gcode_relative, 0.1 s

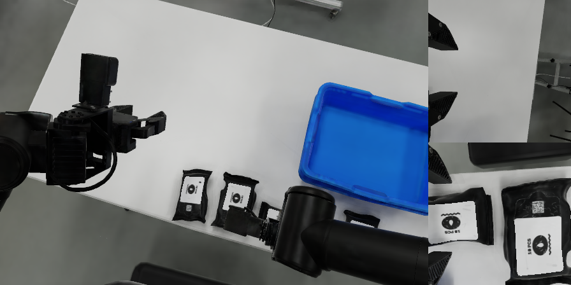R 296 -132 25, 22 -6 -97, 97 -2 23, 90. L 401 201 263, 57 -13 -81, -1 -99 15, 59. Camera 152 -1 1013, 29 8 -95, 25 -97 0

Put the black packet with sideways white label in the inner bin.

T1 G91 G1 X0.2 Y0.0 Z-3.0 A0.0 B0.0 C0.0 S89.2
T2 G91 G1 X0.0 Y0.0 Z0.0 A0.0 B0.0 C0.0 S59.5
